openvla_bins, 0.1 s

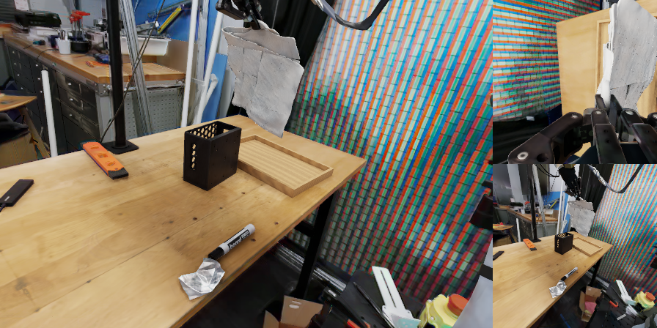R 22 -303 614, 45 55 70, -59 77 -23, 9. Camera 379, 12 -89 -44

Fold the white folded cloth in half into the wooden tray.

130 132 133 128 128 128 0
